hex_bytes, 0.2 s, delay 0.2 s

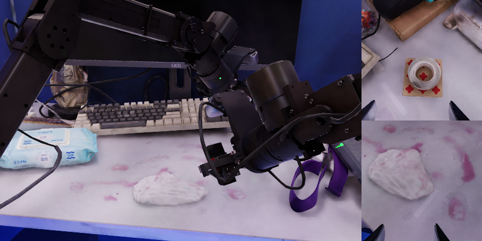R 70 293 531, -41 62 66, 85 0 53, 44. L 132 277 791, 53 72 45, 66 -2 -75, 63. Camera 400, 0 37 93, 100 0 0

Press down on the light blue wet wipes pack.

8527D586281A80880680B6B86016E98A471E672844
